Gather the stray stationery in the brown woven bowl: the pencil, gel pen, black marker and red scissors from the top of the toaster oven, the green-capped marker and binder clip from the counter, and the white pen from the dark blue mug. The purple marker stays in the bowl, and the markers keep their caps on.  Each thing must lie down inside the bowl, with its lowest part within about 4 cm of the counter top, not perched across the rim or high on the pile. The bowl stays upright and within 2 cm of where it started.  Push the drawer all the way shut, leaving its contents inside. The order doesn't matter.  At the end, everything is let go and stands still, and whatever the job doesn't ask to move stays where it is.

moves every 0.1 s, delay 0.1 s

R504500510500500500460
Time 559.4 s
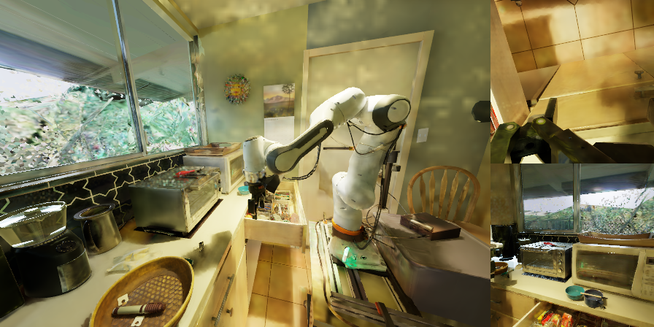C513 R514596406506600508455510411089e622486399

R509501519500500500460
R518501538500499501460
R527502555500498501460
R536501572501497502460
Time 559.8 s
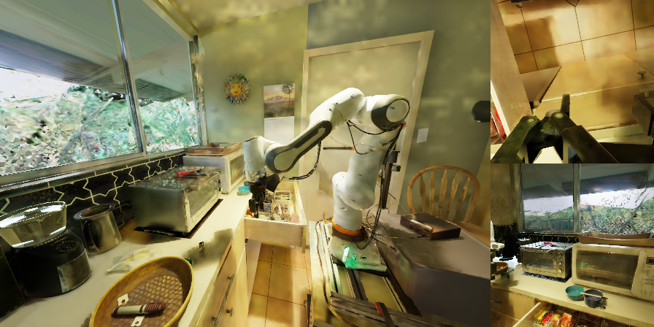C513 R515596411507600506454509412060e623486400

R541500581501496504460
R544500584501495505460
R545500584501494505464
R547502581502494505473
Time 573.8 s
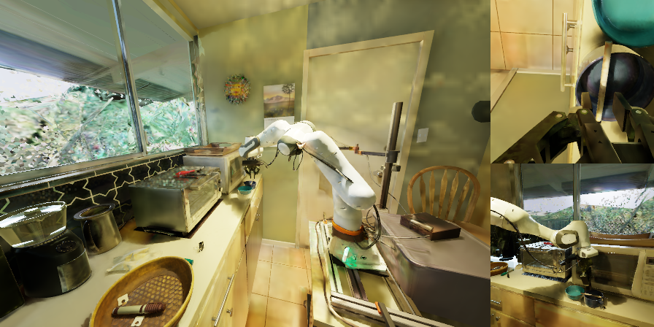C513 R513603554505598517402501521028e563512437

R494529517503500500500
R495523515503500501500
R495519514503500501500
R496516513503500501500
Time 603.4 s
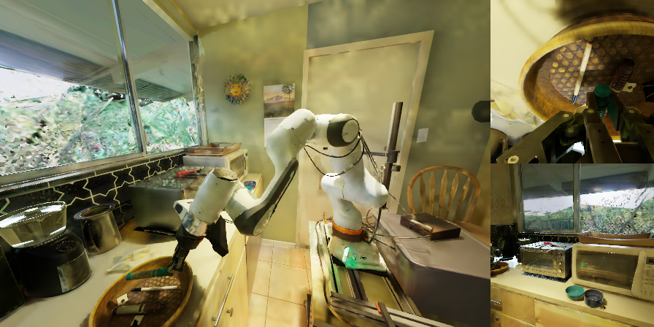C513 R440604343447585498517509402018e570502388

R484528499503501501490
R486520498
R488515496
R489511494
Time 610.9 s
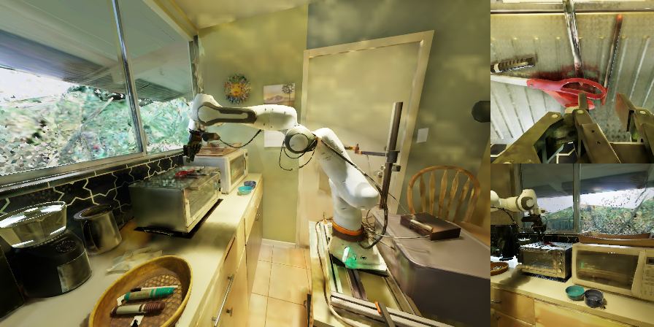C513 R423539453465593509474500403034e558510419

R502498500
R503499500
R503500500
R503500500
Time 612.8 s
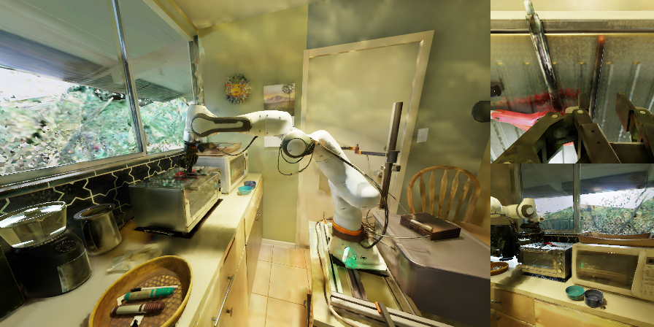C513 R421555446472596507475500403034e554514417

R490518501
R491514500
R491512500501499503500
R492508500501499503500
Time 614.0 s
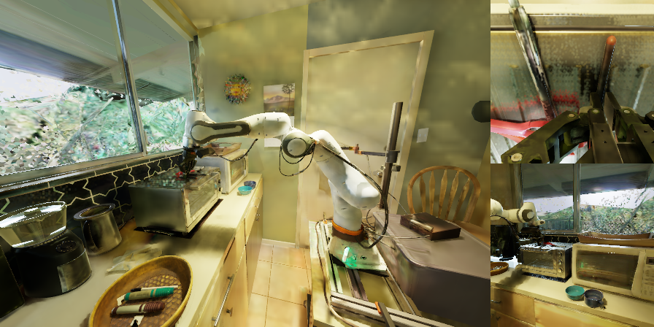C513 R418560446470595507476500403009e554514416

R502504502500500499494
R502504502500500499494
R502504502500500499494
R502504502
R502504502
R502504502
R502504502
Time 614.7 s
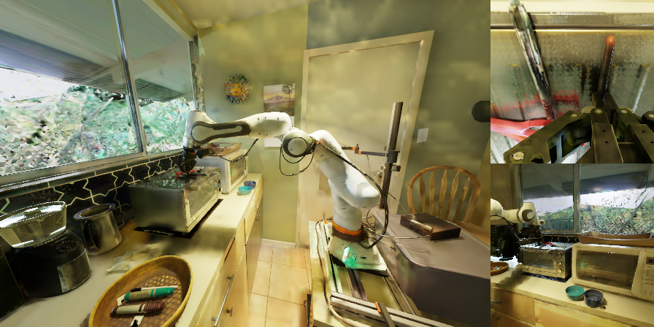C513 R418560446469595508476500403007e555514416

R502504502
R502504502
R502504502
R505495502
R507486501
R513472498
R518457494
R522447473499498499494
R523443453499497500494
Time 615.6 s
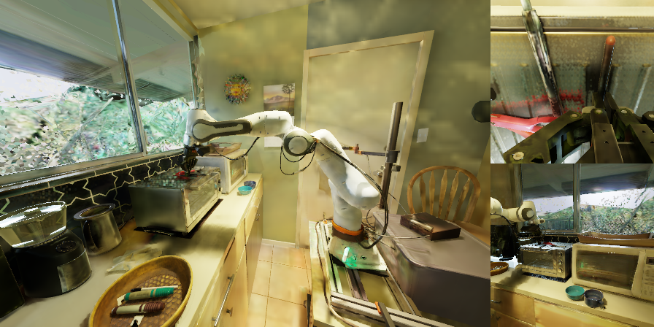C513 R420557447470595508476501403007e556512416

R518459432499496500494
R514478418499496499494
R512496412500496499494
R510505413500496499494
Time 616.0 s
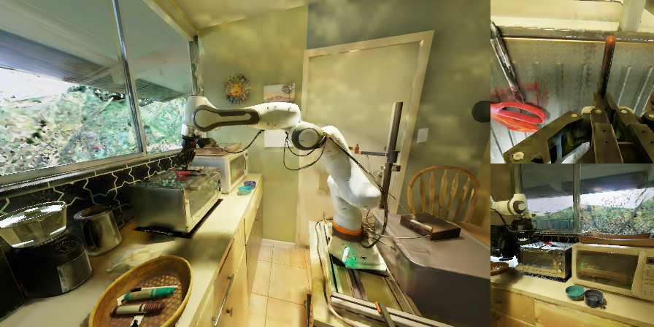C513 R424547424470595506481500402007e562506410

R507509417500496500494
R505509421500496501494
R504512424499496502494
R503515426499496502494
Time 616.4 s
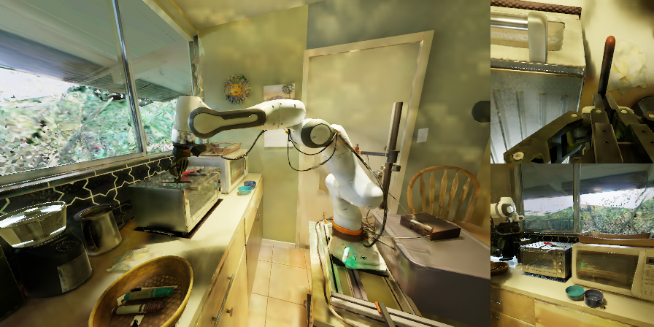C513 R426553401471596505486501401007e564504404

R503521428499496502494
R503525431500496502494
R502532435500496502494
R500538438500496502494
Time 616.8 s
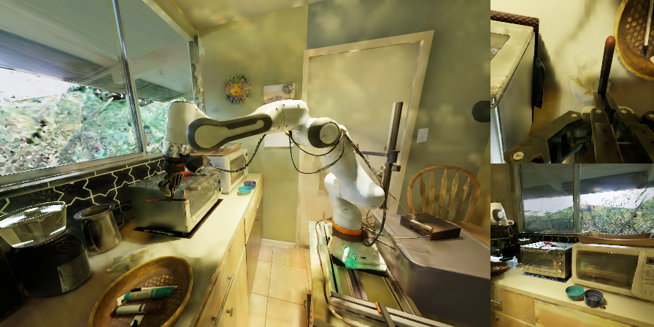C513 R428563378471596503493501400007e565504399

R497546444499496502494
R495552448499496503494
R493558456499497503494
R493561462499497503494
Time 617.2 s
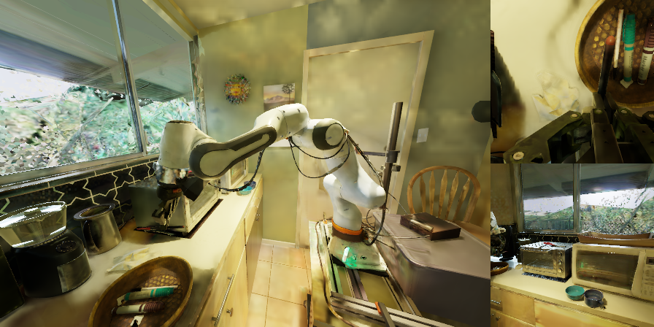C513 R431582357471596501500501400007e563507393

R492559472
R490555480499499502494
R488545490
R486537496
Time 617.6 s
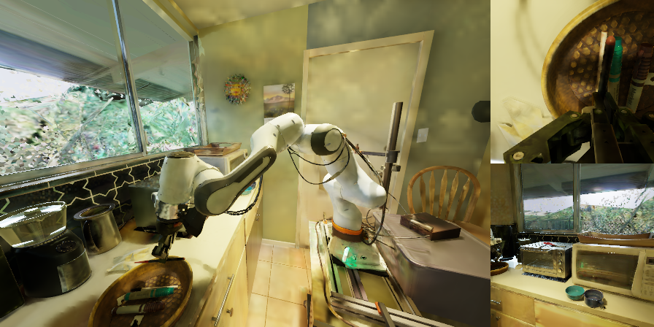C513 R432601349471596499504501400007e560510390

R485528499499502503494
R485523500499502503494
R485517501499502503494
R485513502500503503494
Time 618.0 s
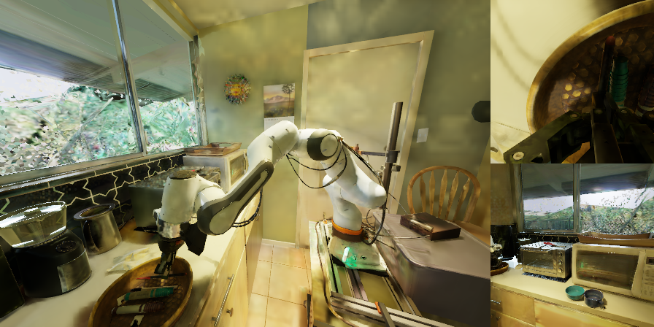C513 R433615348472596499505500400007e557514389

R485509503500503503494
R484507503500503503494
R484501503499503503494
R484497504500503502494
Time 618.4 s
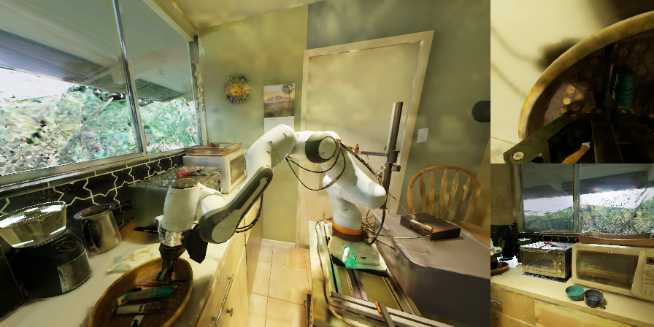C513 R433619348471596499505500400007e555516389

R485494504500503502494
R485494505500503502494
R485494505500503502514
R485494505500503502510
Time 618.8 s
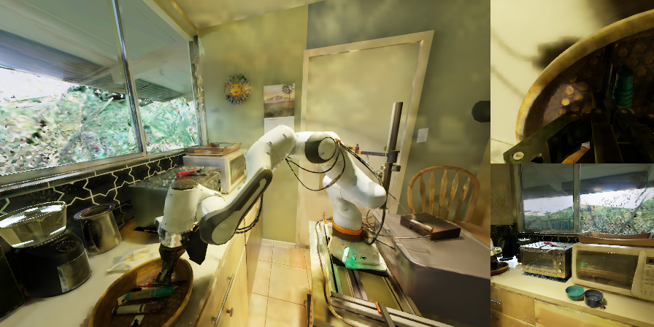C513 R432619348471596499505500400008e555516389

R486494503500502502509
R488495501
R492497498
R496499497
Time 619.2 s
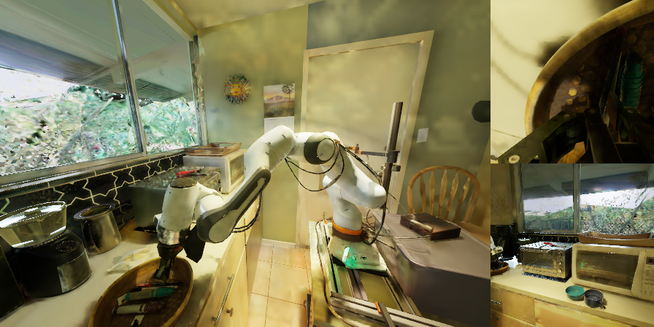C513 R429618349469595499503500400016e554517389

R499500498
hold
R502500500
R503500501
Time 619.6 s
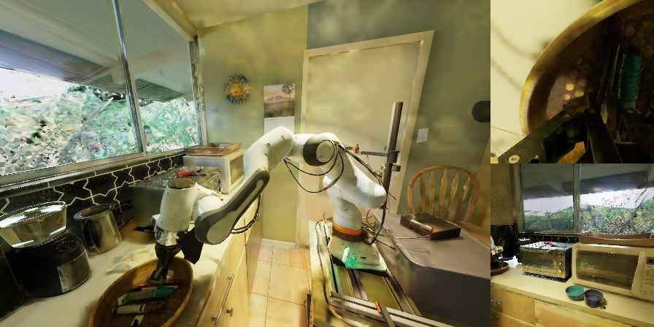C513 R428618349468595499503500400016e554518388

R503500501
R503500501
R503499501
R502499501
R502499500
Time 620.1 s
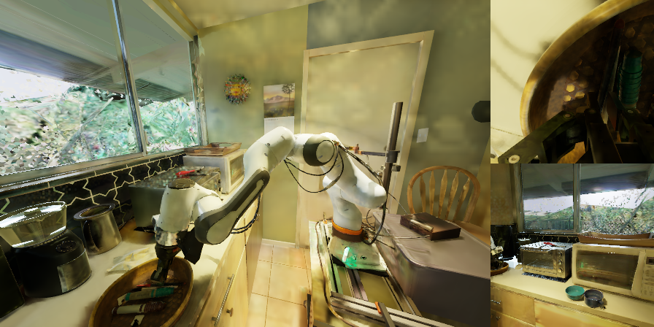C513 R428618349469595499503500400016e554518388

R501499500
R501498500
R501498500
R501498500
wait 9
R501491500
R501480500
R501460502500503501500
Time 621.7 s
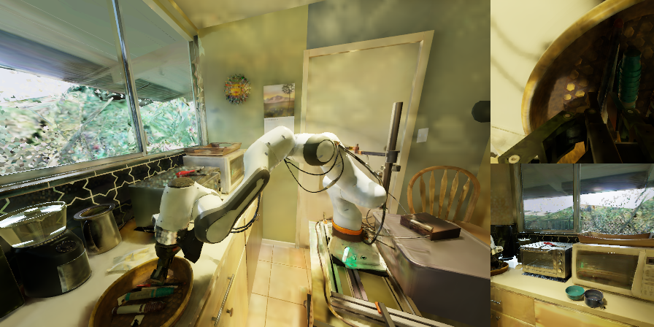C513 R428617349469595499502500400016e555517388

R501443504501506502500
R502428513501511503533
R502420521502515504533
R502420534503518505530
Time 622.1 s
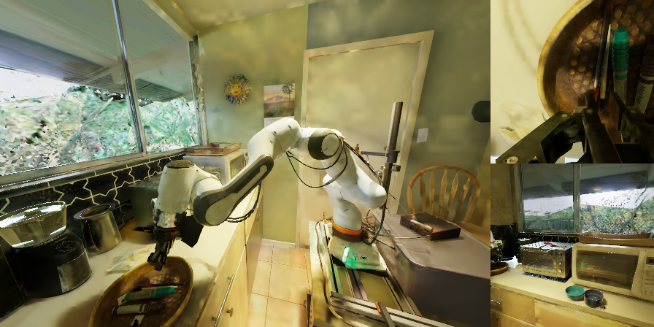C513 R429598351468595502495500400029e560511390

R502423543504520506521
R501430552505523507512
R501435557505525508500
R499440561506526508500
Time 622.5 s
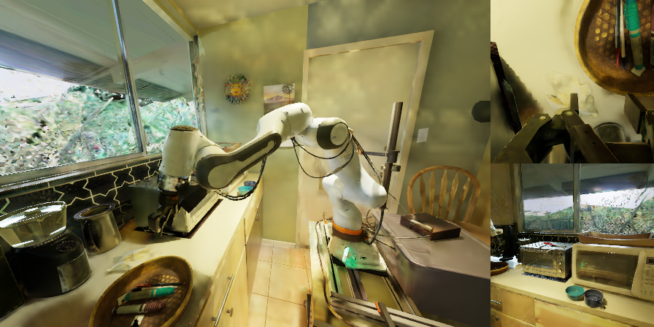C513 R430574365464593511473501404051e568503393

R498444563506527509500
R496449566506529509500
R494454569506530510500
R492460572506530510500
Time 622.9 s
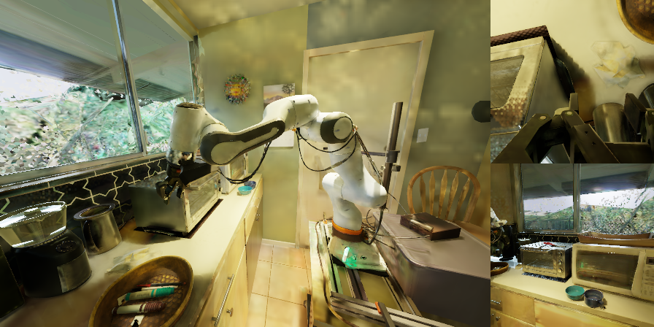C513 R431558385463590525447502415051e572499396

R490465574507530510500
R489471577507530510500
R487476579507529510500
R484482582507528510500
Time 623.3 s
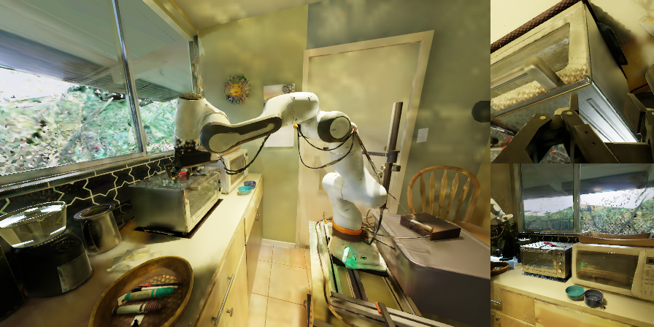C513 R431548409466586539424500435051e572499399

R481488584507527509500
R478494585507526509500
R476497586507524508500
R474498586507522508500
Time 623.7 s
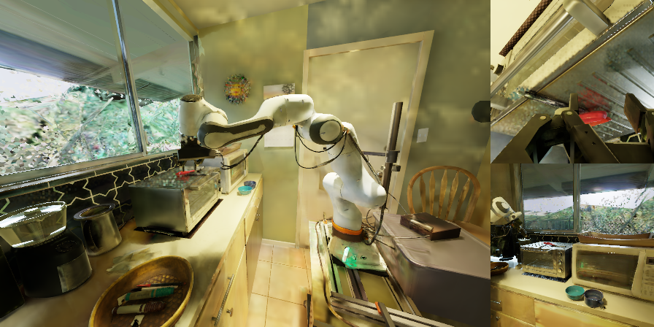C513 R430545435473582550410495458051e568501402

R474497586507521507500
R475498578507517506500
R475498569506514506500
R476500550504510505500
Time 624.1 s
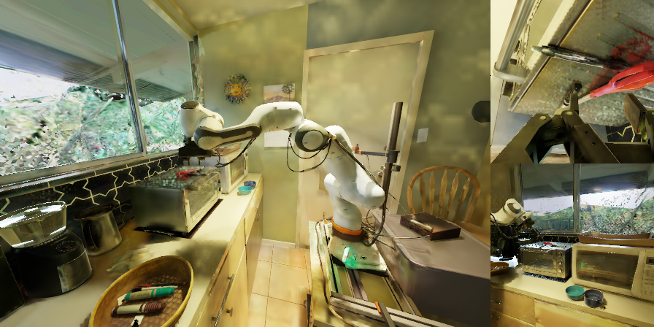C513 R428544458478579557404493474051e561506406

R478501536503507504500
R481501519502504503500
R483502507502502502500
R485502500
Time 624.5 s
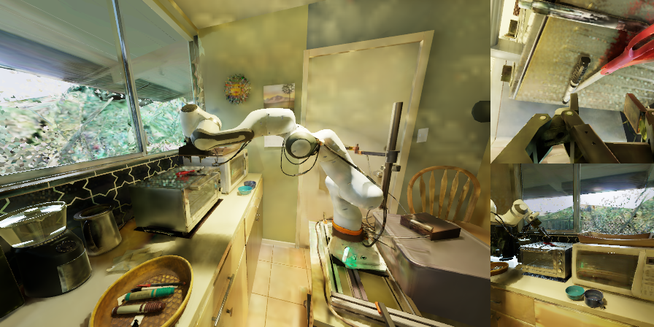C513 R426543470481577560402491481051e556512410

R487502498
R488503499
R489504500
R491504500
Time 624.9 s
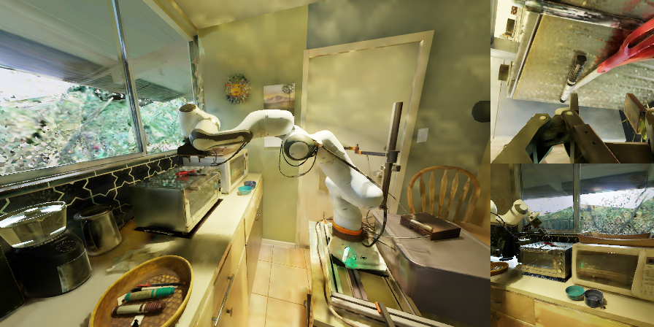C513 R424543470481577561402490481051e554514410

R493503501
R496501501
R498499501
hold
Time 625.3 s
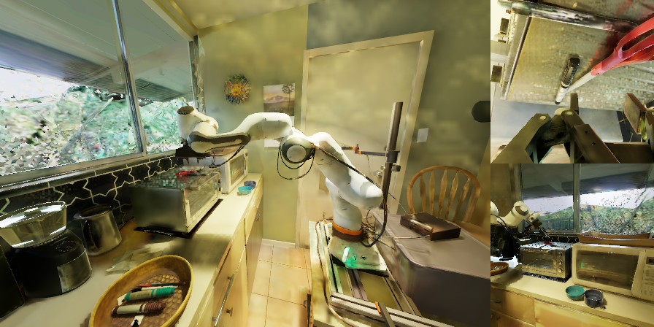C513 R422544470480576562402490481051e552516410

R501498499
R502499498
R502501498
R502501498
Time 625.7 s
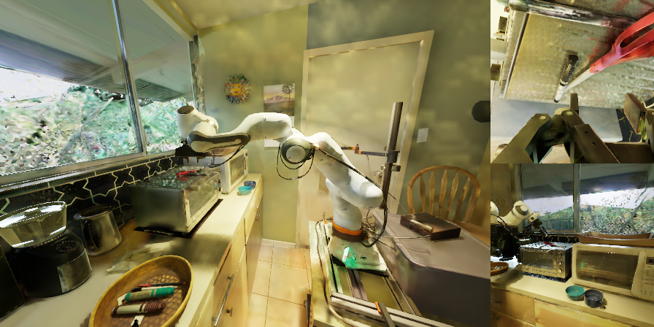C513 R422544470480576562402490481051e552517410

R502501498
R502501498
R502501499
R502501499
R502500500
R502500500
R496505506500501502500
R490509512500502503500
R485515518501502505500
R480520522501502506500
R478522520501501505500
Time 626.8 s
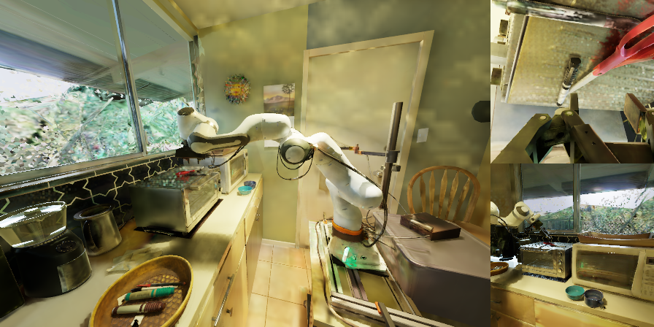C513 R422547473481576562402488484051e551518411

R479523517501500502500
R481521512
R482520509501498500500
R483517507
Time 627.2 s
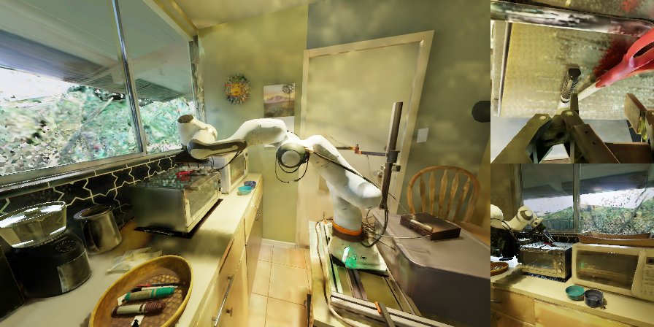C513 R420554477482577562402488486051e549521413

R485514507
R486510506501497501500
R487510506501497501500
R487510505501497501500
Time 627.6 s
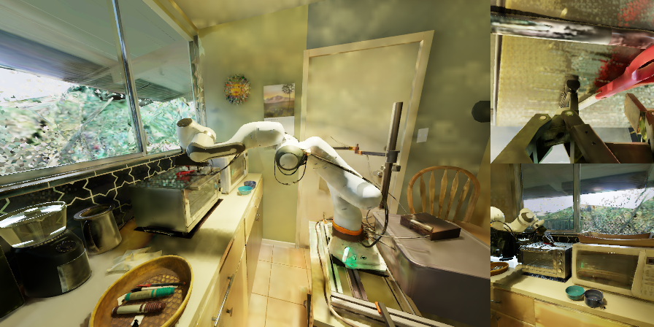C513 R419557478483577561402489487051e547524414

R487510505501497501500
R487510505501497501500
R488510505501497501500
R488510505501497501500
R489510504
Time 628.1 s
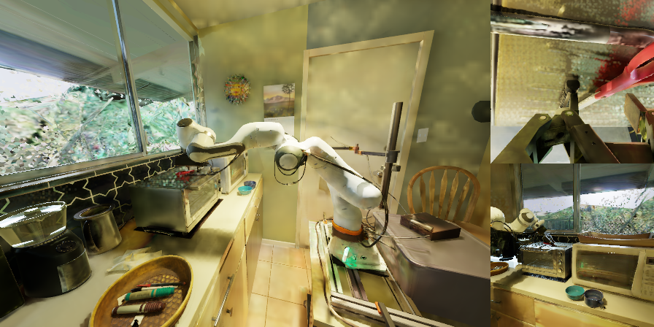C513 R418557478482577562402488486051e547524414

R492510503
R493510501
R494510501
R495510501
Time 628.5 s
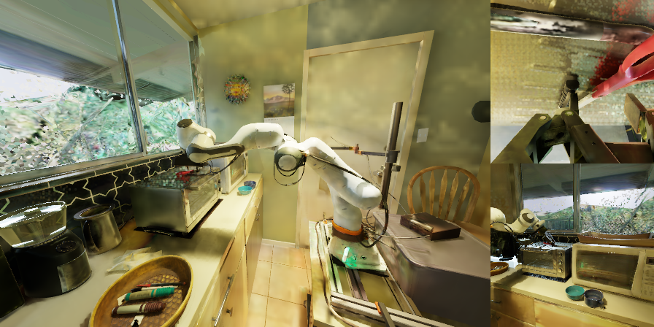C513 R417557479481576562402488485051e546525414

R496510500
R496510500
R496510500
R496510500
R496510500
R496510500
R496510500
R496510500
R499504500
R502498499
R501496500
R500494500500499500500
R497493501
R494492502500499501500
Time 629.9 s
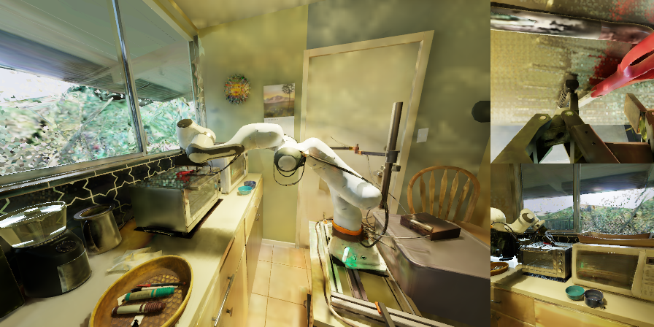C513 R417557479481576562402487485051e546526415

R493493503
R494494502
R497496501
R499498500
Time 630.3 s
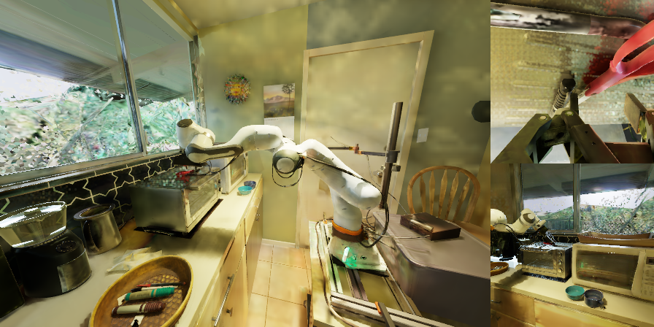C513 R415557480479576562402485485051e545528416

R501501499
R502504499
R502506499
R502506499
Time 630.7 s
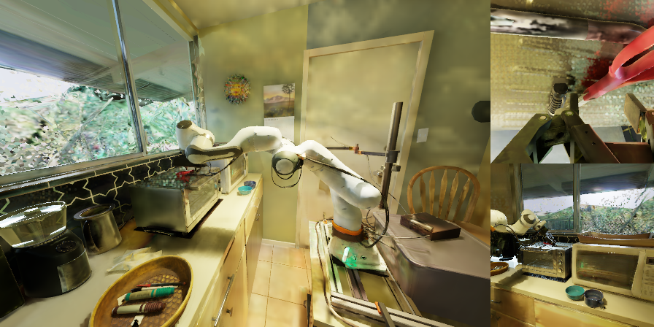C513 R414559480480576562402486485051e544529416

R502501499
R501498498
R501498498
R501498498
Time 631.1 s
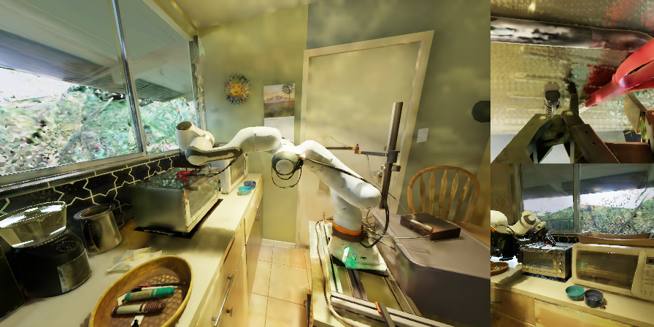C513 R414560480480576562402486485051e544529416

R501498498
R501498498
R502498498
R503498499
R503498499
R503498499
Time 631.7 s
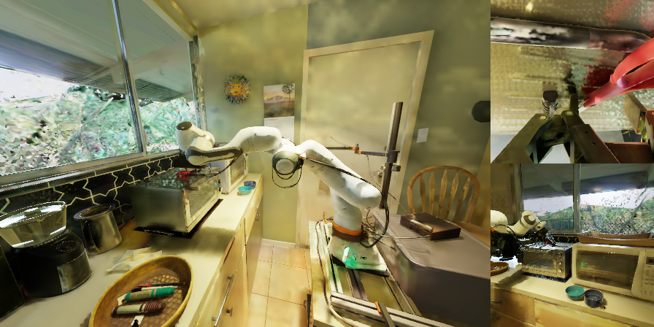C513 R414560480479576561402486484051e545529416

R503498499
R503498500
R502498501
R502498502
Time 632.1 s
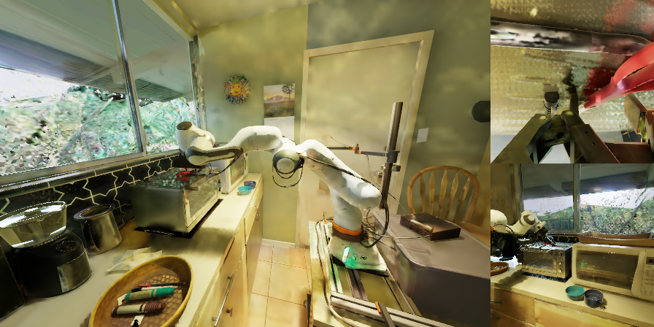C513 R414560479479576561402486484051e545528415

R501498502
R501498502
R501499502500500500460
R501499502500500500460
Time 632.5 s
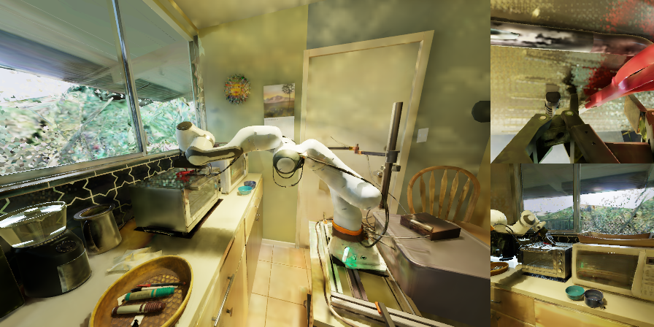C513 R415560479480576562402486484046e545527415

R500500501500500500460
R500500500500500500463
R499501500500500500473
R499501499500500500482
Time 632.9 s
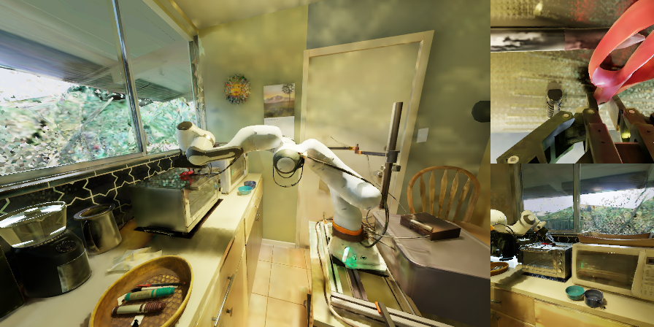C513 R415559480480576562402487484018e545527415

R499501499500500500482
R499501499500500500482
R502492498
R505483497
R510468494500498500490
